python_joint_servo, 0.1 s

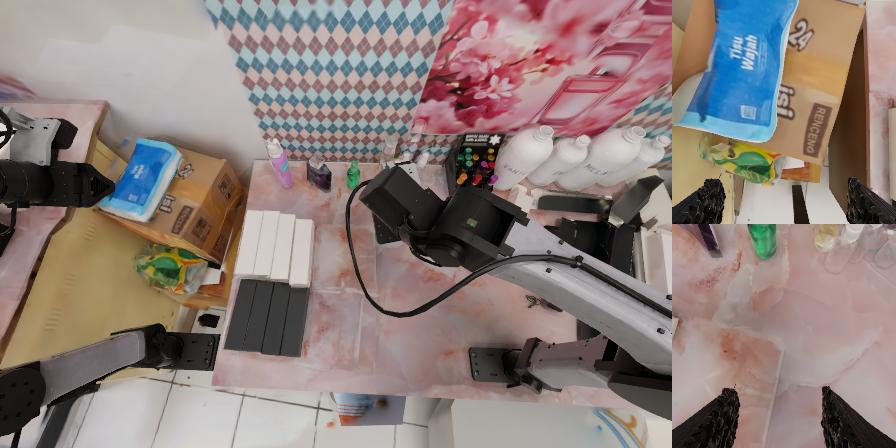R joints 57 99 97 -62 23 38, 277 -93 213, 53 11 -84, 22 -97 1, 43. L joints 12 77 99 -85 6 11, 274 441 301, 46 0 -89, -1 -100 0, 59. Camera 50 -2 712, 37 3 -93, 4 -100 -2
right.servo_j([0.990, 1.736, 1.689, -1.081, 0.398, 0.664])
right.gripper.move(0.043)
left.servo_j([0.207, 1.343, 1.724, -1.479, 0.105, 0.191])
left.gripper.move(0.059)

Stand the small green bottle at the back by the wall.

right.servo_j([1.003, 1.679, 1.678, -1.100, 0.437, 0.693])
right.gripper.move(0.045)
left.gripper.move(0.060)
